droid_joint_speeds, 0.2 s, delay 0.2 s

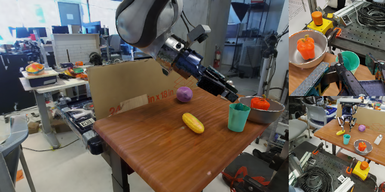R joints 32 52 -28 -83 -1 76 -26, 472 7 103, -75 -42 -51, -48 88 -1, 44. Camera 275 431 253, 76 -55 -35, -59 -81 -1

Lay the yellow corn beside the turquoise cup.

[0.02, -0.33, -0.06, -0.45, 0.32, 0.58, 0.28, 0.00]
